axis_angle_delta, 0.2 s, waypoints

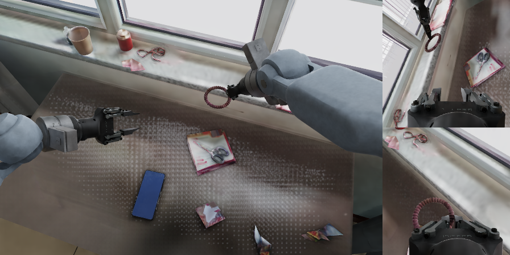R 628 44 247, 37 38 -85, 71 -71 -1, 9. L 439 263 268, 66 -49 -57, -72 -21 -66, 39. Camera 123 1 916, 46 15 -87, 31 -95 0

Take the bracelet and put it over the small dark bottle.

right position: -0.9 0.8 0.1; rotation: -0.86 -0.44 0.26 0.1; gripper: 0.0
left position: 4.1 -5.2 0.6; rotation: 0.58 -0.36 -0.73 17.2; gripper: 3.8
